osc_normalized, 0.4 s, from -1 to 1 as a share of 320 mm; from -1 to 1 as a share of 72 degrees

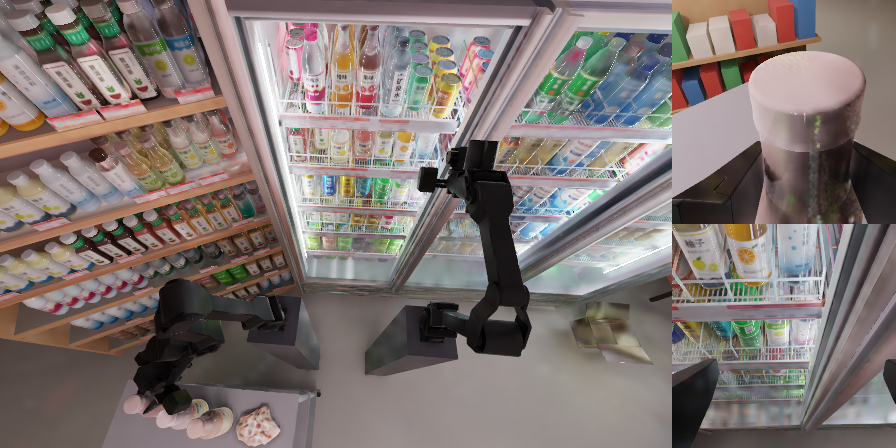R 351 -228 418, 75 1 -66, 0 -100 -2, 85. L -233 516 170, -76 56 -32, 61 79 -8, 36. Camera -164 39 1012, 50 3 -86, 7 -100 0

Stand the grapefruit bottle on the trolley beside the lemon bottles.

[0.000, 0.000, 0.000, 0.000, 0.000, 0.000, -0.97, 0.001, -0.003, -0.049, -0.013, -0.001, -0.002, 1.00]
